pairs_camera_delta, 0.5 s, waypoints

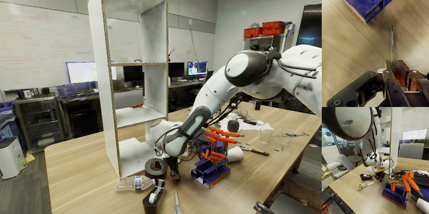R 95 382 845, 35 89 29, -13 35 -93, 11. Camera 627, -1 -96 -29

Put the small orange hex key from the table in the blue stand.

position x=+0 y=-59 z=-18 rotation rx=+2.5 ry=+3.4 rz=+0.0 grip=-11
